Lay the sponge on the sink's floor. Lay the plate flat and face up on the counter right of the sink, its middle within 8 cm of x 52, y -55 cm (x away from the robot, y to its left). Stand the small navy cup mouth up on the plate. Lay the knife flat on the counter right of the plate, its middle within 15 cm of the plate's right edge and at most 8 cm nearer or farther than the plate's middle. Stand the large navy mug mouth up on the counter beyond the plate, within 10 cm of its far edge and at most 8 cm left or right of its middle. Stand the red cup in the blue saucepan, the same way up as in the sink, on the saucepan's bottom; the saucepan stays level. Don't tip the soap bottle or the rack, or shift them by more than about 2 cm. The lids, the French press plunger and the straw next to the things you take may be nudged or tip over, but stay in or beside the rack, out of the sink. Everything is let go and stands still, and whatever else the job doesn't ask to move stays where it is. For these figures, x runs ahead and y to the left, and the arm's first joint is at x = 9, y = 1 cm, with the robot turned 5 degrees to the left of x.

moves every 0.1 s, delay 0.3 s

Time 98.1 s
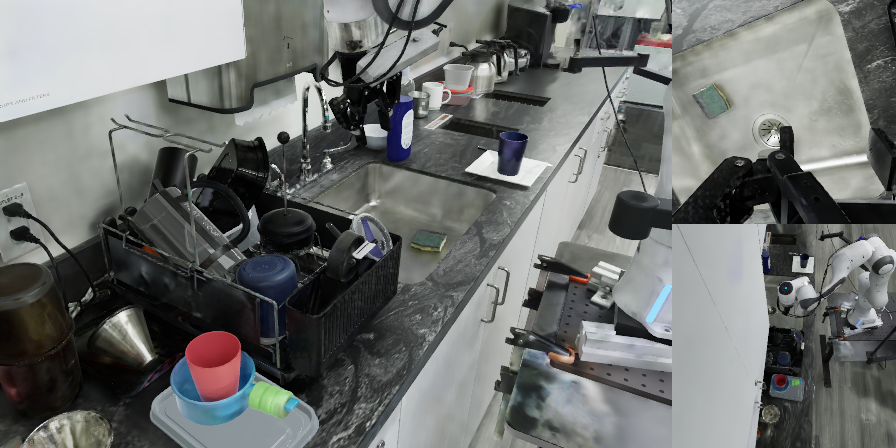C529 R516583475516596522420526446045e617480439

R456529437499525519500
R451542442498521512500
R445554446497518507500
R442565454496514500500
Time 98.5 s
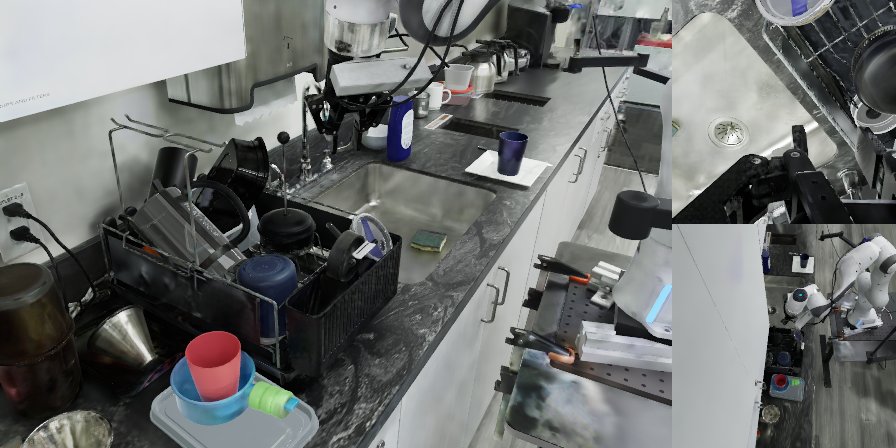C529 R501583454489597523404496472032e620480436

R439571459496510496500
R443568468496508493500
R449563472496506493500
R462551479497505493500
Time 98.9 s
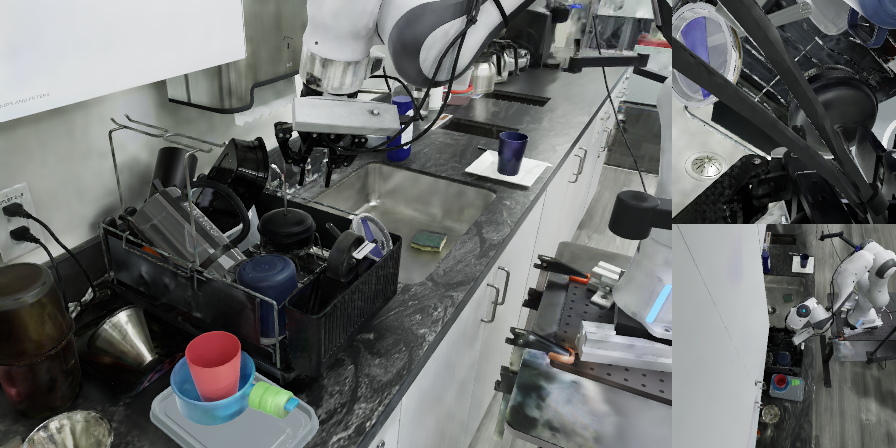C529 R490592440485596522402488482032e610483434

R473541482497505493500
R485530486497505494500
R494522488498505494500
R499518490498505494500
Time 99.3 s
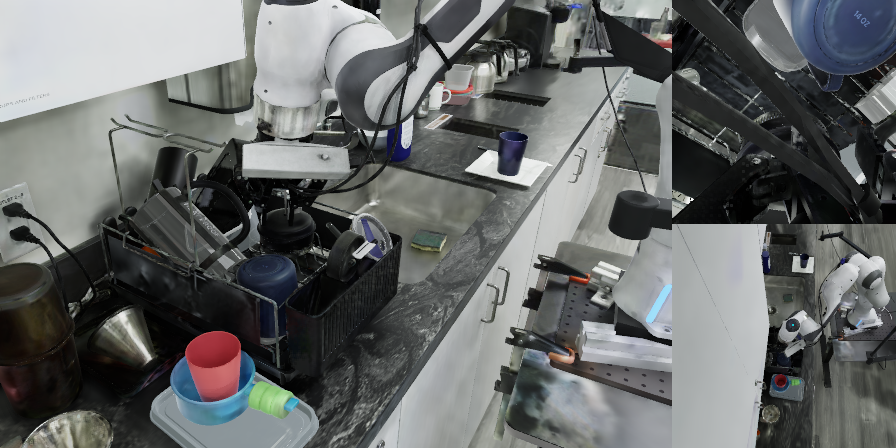C529 R476606434488597519402491484032e593492434

R502517490499505494500
R503518490498505494500
R504519490498504494500
R502518492499504496500
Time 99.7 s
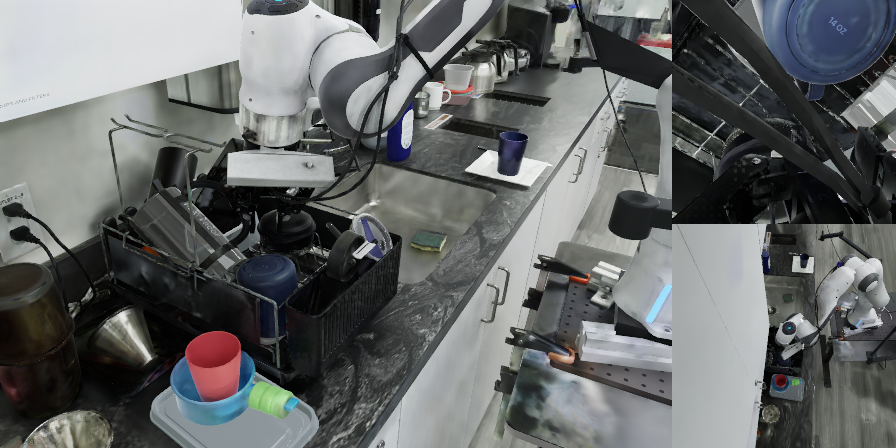C529 R473606434488597519402491485032e589494434

R500513496500503497500
R499507500
R499501502
R500497502
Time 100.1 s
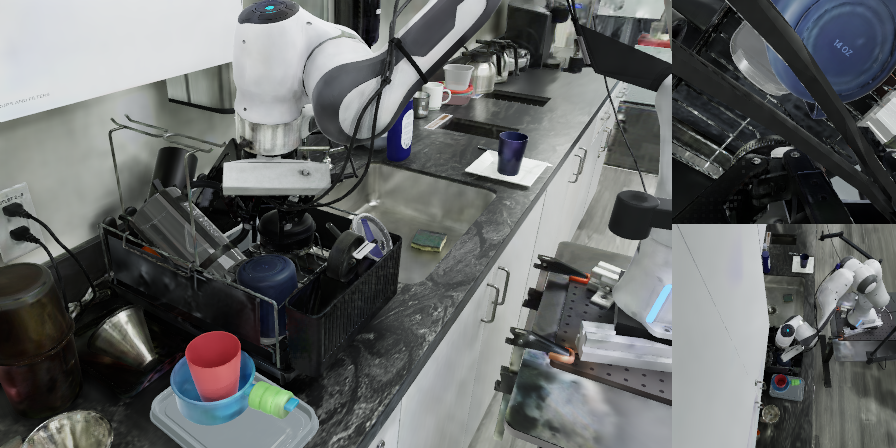C529 R475611431493598517401495488032e587496433

R501496502
R502497500
R503498500
R503498500
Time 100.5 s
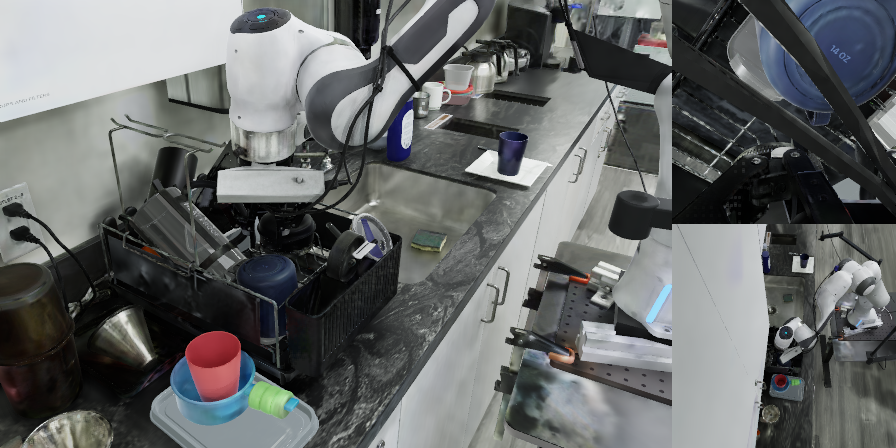C529 R474612431494598518401496489032e586497432

R503498500
R503498500
R503498500
R503499501
R503499501
R503500501
R502505501
R501510502
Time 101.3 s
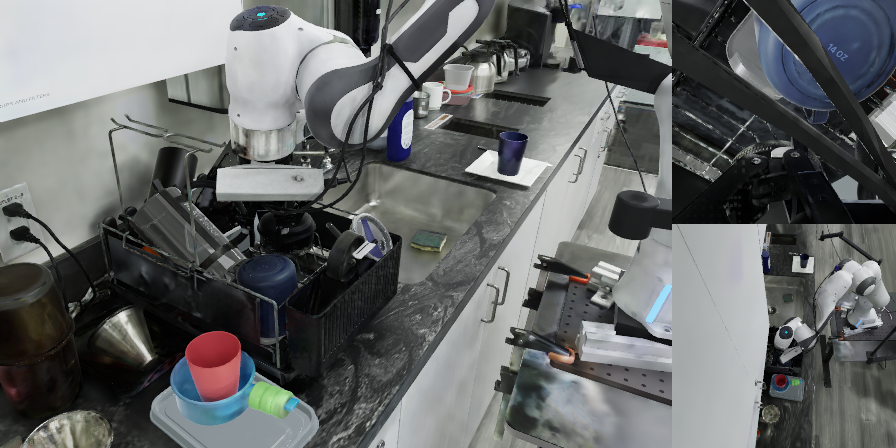C529 R474611431494598518401496489032e586497432

R500517504
R497523505
R494528505
R491531504
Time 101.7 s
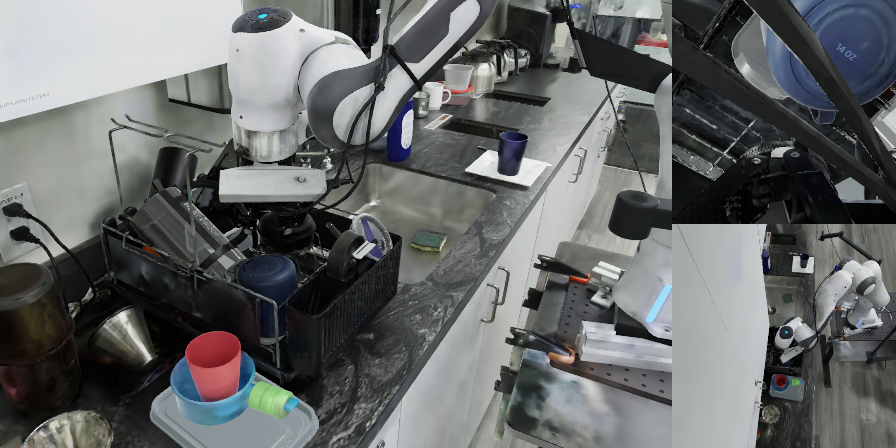C529 R475612432495598518401497489032e586497432

R489529503499499503500
R488525502500499503500
R488518502500499503500
R489512501500499503500
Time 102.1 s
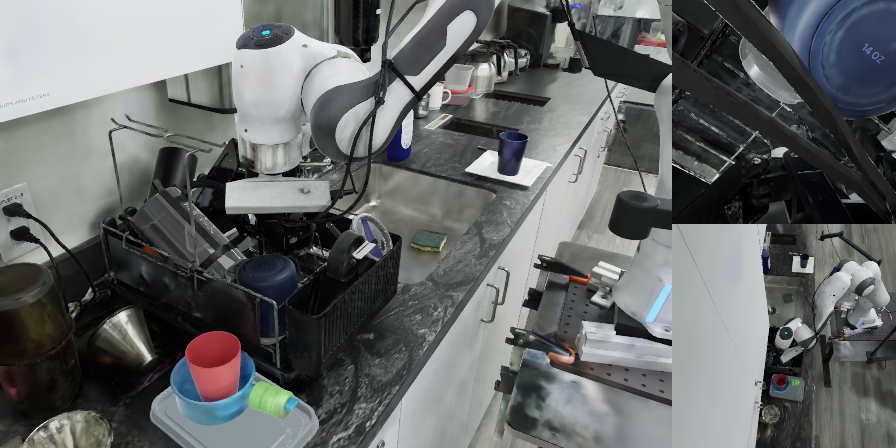C529 R477619433496598518401498489032e585498433

R489508501500499503500
R489507500500499503500
R489507500
R489507500
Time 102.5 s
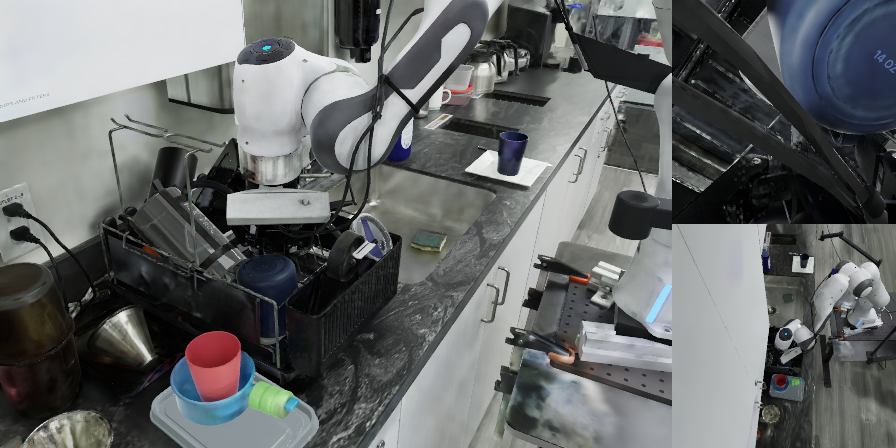C529 R476621434496598518401498489032e583500433

R491506501
R493505502
R495502502
R496500502
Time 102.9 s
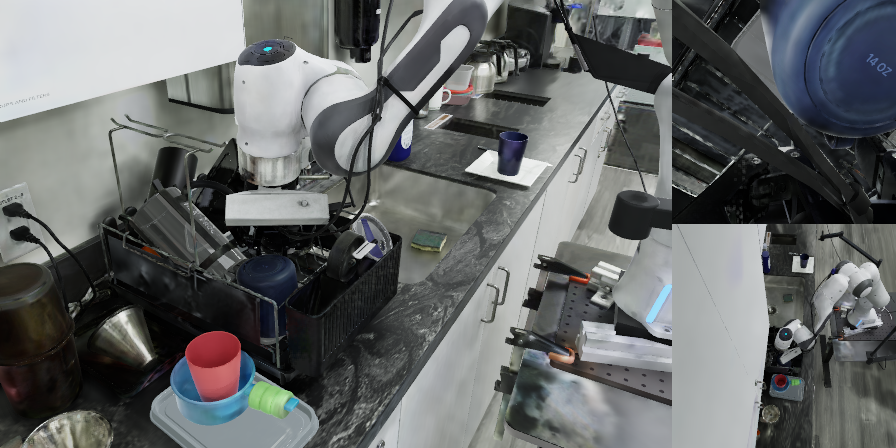C529 R475622433494598517401496489032e583500433

R497499501
R498499501
hold
hold
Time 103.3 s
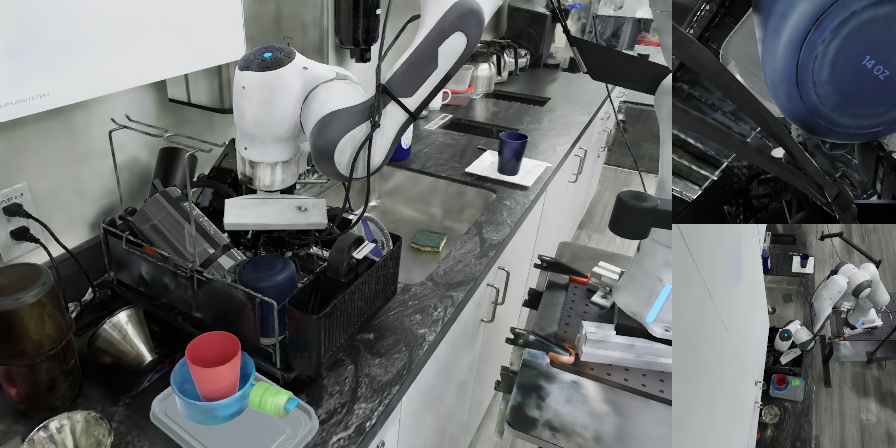C529 R474623434493598518401495488032e582501433

hold
hold
hold
hold
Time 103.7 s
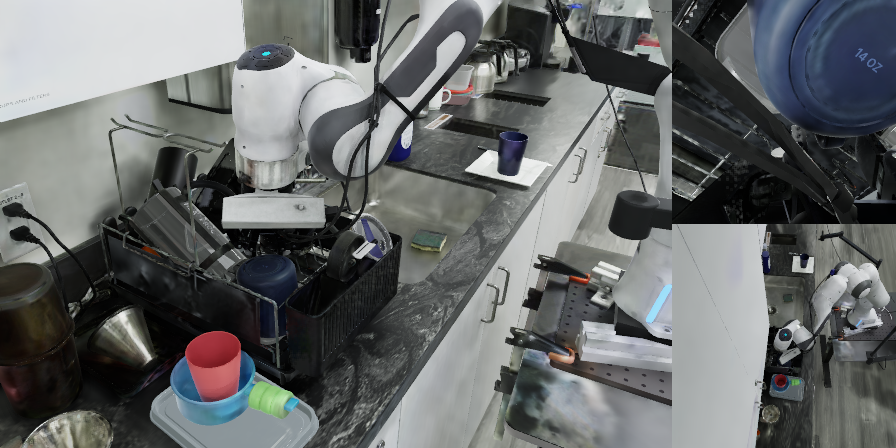C529 R473623434493598518401495489032e582501433

hold
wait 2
R501500500500500499468
R501500500500500499468
R501500500500500499471
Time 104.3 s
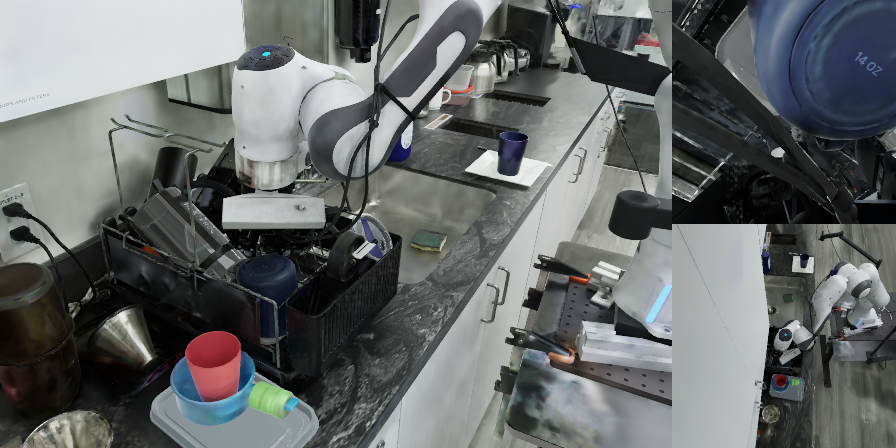C529 R473623434493598518401495489032e582501433

R501499500500500500481
R501499500500500500491
R501500500500500499493
R501500500500500499493
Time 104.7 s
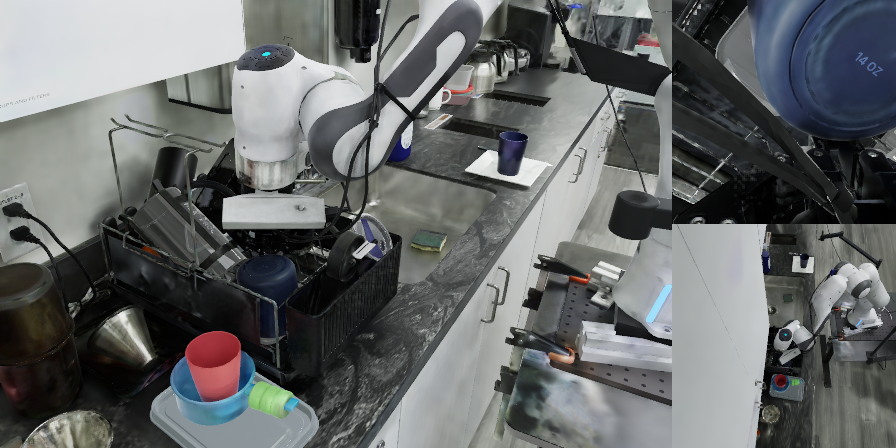C529 R473623434493598517401495489008e582501433

R501500500500500500493
hold
hold
hold
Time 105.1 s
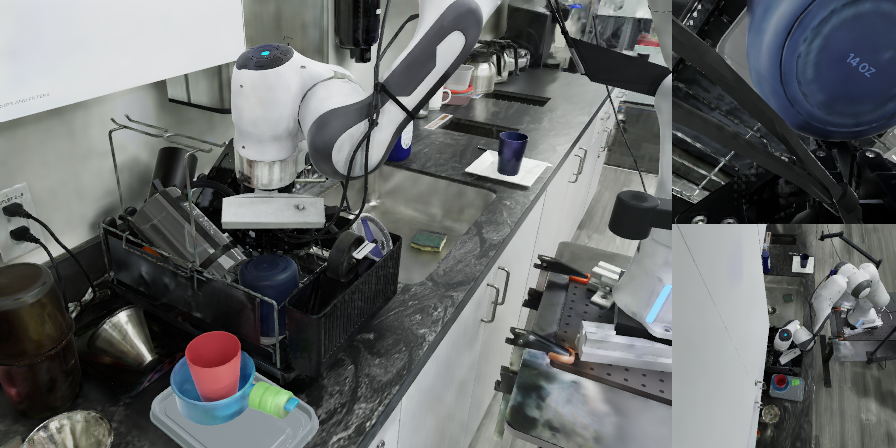C529 R473623434493598518401495489008e582501433

hold
R502495502501500503493
R503490503502500505493
R505481507504500510493
R508471509505500515493
R511459512506500518493
R515449514506501519493
R519437514505501515493
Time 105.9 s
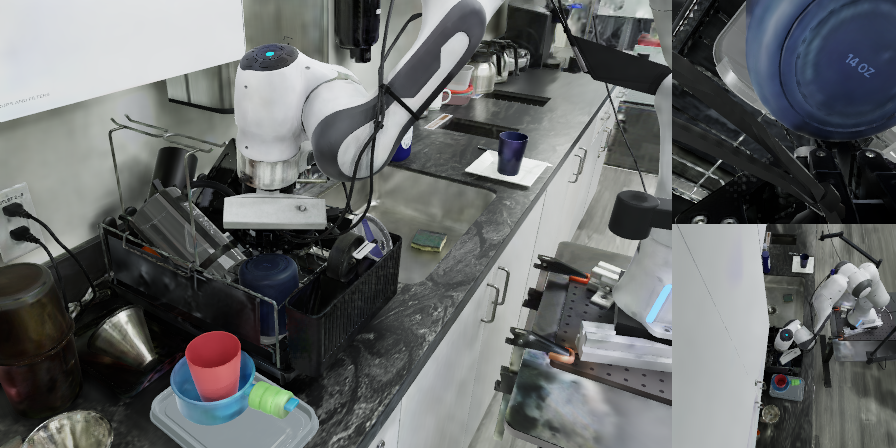C529 R473622434490598519401492489008e583500433

R522429514504501511493
R523418510502501507493
R524412503501500504493
R527410498
